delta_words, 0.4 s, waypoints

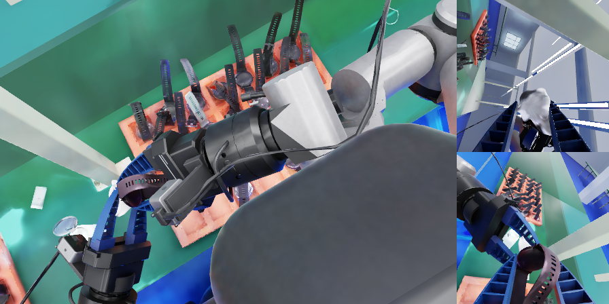R -141 578 72, -84 49 -24, -50 -49 72, 44. L -156 602 67, 20 -25 95, -48 -87 -12, 43. Camera 897, 0 97 22, 100 0 0

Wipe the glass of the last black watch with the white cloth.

R right 1 down 2 tipright 1 close 44 L left 19 up 36 near 5 tipaway 1 close 43
